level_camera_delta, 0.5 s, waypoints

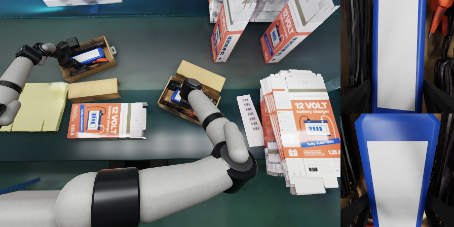R 88 744 269, -1 100 -1, 42 1 91, 64. L -488 738 499, 32 90 28, 40 14 -91, 65. Camera 788, -1 96 26, 100 1 0

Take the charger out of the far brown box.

R502442502500500500488 L498472502499500500488
